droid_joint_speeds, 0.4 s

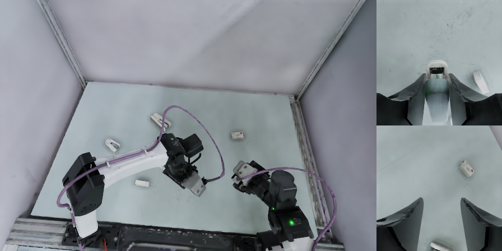R joints 12 31 29 -25 -21 -44, 232 -216 188, 74 52 -42, 67 -54 51, 49. L joints -53 108 86 -63 8 73, 230 20 104, -5 -17 -98, -81 58 -6, 27. Camera -84 -28 938, 54 2 -84, 7 -100 2

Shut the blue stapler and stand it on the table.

[-0.80, 0.10, 0.20, -0.19, -0.38, 0.21, 0.43, -0.23, 0.21, 0.15, -0.04, 0.03, 0.43, 0.80]
